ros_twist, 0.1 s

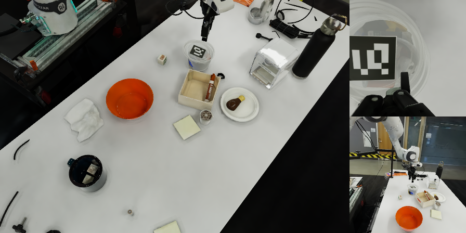R 550 276 117, -1 -2 -100, -29 96 -1, 60. Camera 886 -445 903, -26 38 -89, 82 57 1

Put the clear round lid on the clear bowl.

twist: {linear: {x: -0.060, y: -0.085, z: 0.006}, angular: {x: -0.01, y: 0.12, z: 1.63}}
gripper: {position: 0.045}
